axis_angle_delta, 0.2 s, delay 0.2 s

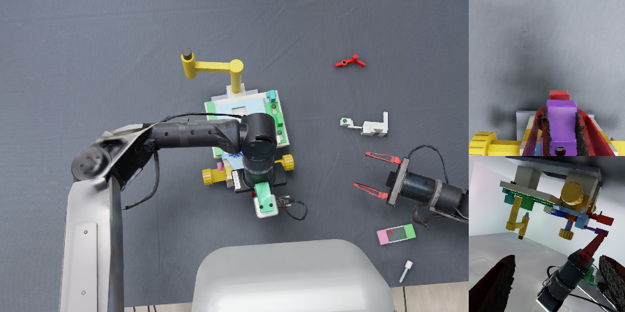R 345 -266 145, 47 86 -20, -87 40 -30, 63. L 326 -24 126, -26 -3 -96, -8 100 -1, 22. Camera 169 47 1035, 26 -3 -97, -10 -99 0

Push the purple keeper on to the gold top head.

right position: 0.0 0.0 0.0; gripper: 6.3
left position: 0.5 0.0 0.0; rotation: -0.18 -0.93 0.32 1.2; gripper: 1.8
